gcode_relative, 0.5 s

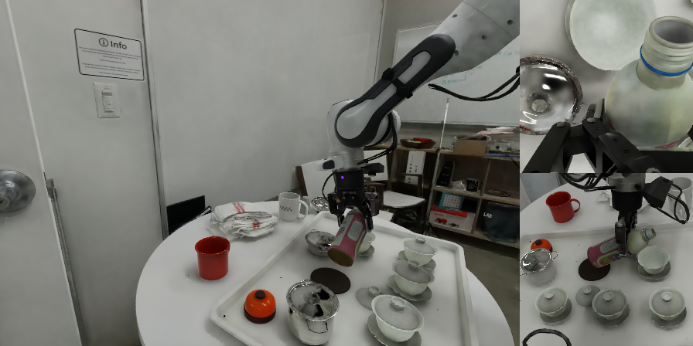R 620 -46 112, -25 9 -96, -96 10 26, 67. Camera 425 611 435, 61 -75 -26, -77 -64 2

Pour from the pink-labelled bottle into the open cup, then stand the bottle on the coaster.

G91 G1 X0.1 Y10.0 Z6.2 A20.2 B0.1 C-0.2 S27.0
